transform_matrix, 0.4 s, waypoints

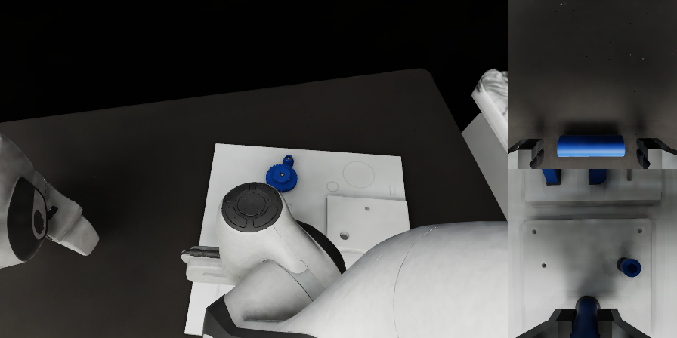R 373 -29 40, 0 1 -100, -27 -96 -1, 15. L 532 303 22, 0 0 -100, -57 -82 0, 70. Camera 143 7 765, 53 -9 -85, -18 -98 0
right matrix: 0.963 -0.270 0.005 0.373 -0.270 -0.963 0.006 -0.029 0.003 -0.007 -1.000 0.040; gripper: 0.015
left matrix: 0.821 -0.570 0.005 0.532 -0.570 -0.821 -0.002 0.303 0.005 -0.001 -1.000 0.022; gripper: 0.070

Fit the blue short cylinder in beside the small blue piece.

right matrix: 0.962 -0.274 0.003 0.373 -0.274 -0.962 0.004 -0.029 0.002 -0.004 -1.000 0.036; gripper: 0.000
left matrix: 0.823 -0.568 -0.002 0.531 -0.568 -0.823 0.002 0.303 -0.003 0.000 -1.000 0.022
